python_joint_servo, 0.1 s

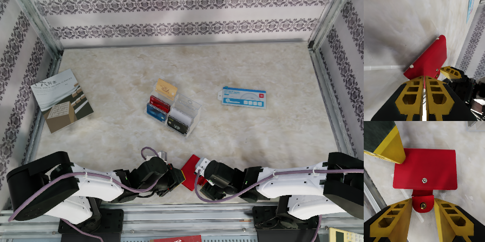R joints 69 73 19 -5 7 12, 117 -72 16, 31 43 -85, 81 -58 0, 37. L joints -64 83 15 27 4 -88, 130 17 29, 28 -69 -67, 26 -61 75, 0. Camera -159 -12 942, 49 2 -87, -1 -100 -4
right.servo_j([1.196, 1.277, 0.335, -0.088, 0.119, 0.214])
right.gripper.move(0.037)
left.servo_j([-1.125, 1.453, 0.263, 0.463, 0.065, -1.537])
left.gripper.move(0.000)

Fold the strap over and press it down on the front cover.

right.servo_j([1.146, 1.399, 0.579, -0.389, 0.038, 0.186])
right.gripper.move(0.031)
left.servo_j([-1.130, 1.455, 0.263, 0.446, 0.060, -1.541])
